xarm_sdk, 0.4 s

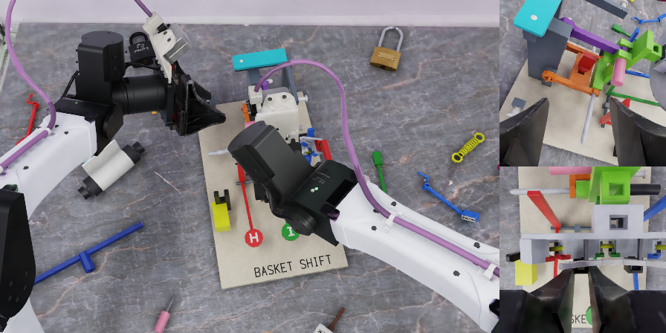R 333 -19 149, 70 14 -70, 19 -98 0, 13. L 447 79 170, 33 -89 -30, -86 -42 30, 59. Camera 5 6 868, 42 1 -91, 0 -100 -1
right.set_servo_cartesian([332.7, -18.7, 148.9, -179.7, -45.2, 10.6])
right.set_gripper_position(124)
left.set_servo_cartesian([447.2, 78.5, 169.7, 135.1, -64.9, -21.9])
left.set_gripper_position(573)

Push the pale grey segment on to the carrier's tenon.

right.set_servo_cartesian([333.5, -19.2, 147.5, -179.7, -44.7, 10.8])
right.set_gripper_position(0)
left.set_servo_cartesian([447.2, 78.5, 169.6, 135.0, -64.9, -21.9])
left.set_gripper_position(581)
